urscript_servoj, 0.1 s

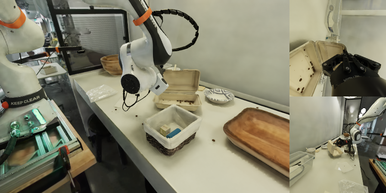R joints -77 33 38 -131 103 124 -78, 571 -203 181, 91 39 -16, 13 11 99, 3. Camera 19 -688 405, 58 68 -46, 74 -67 -5
servoj([-1.3519, 0.5751, 0.6643, -2.2925, 1.7983, 2.1640, -1.3686])
rq_move(247)

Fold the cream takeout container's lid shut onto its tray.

servoj([-1.3455, 0.5750, 0.6611, -2.2908, 1.7978, 2.1746, -1.3591])
rq_move(255)
